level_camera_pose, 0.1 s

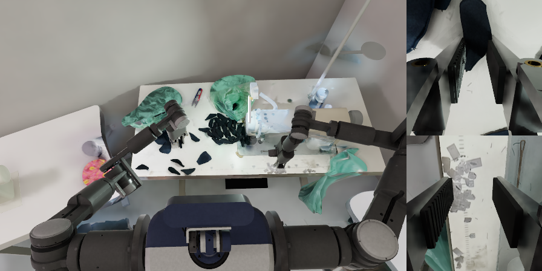R 303 1130 430, 1 99 10, -1 -10 99, 35. L -131 1204 550, 1 100 0, 78 -1 62, 19. Camera 1221, -1 90 44, 100 2 0
R576783357501599510499490599035 L467801388501600500578499562019

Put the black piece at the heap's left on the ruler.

R576782357501599510499490599037 L467798387501600500578500562017
